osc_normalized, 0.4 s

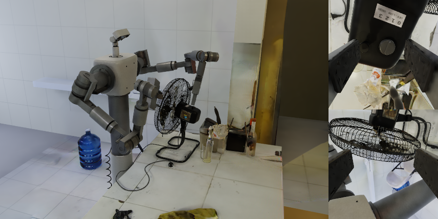R 354 -151 463, 0 86 -50, 0 -50 -86, 70. L 494 130 377, -19 4 -98, -14 99 6, 51. Camera 941 -1678 998, -32 88 -34, 94 34 0

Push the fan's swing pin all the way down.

[0.000, 0.000, 0.000, 0.000, 0.000, 0.000, -0.49, 0.001, 0.010, -0.019, 0.010, 0.000, 0.011, -0.06]
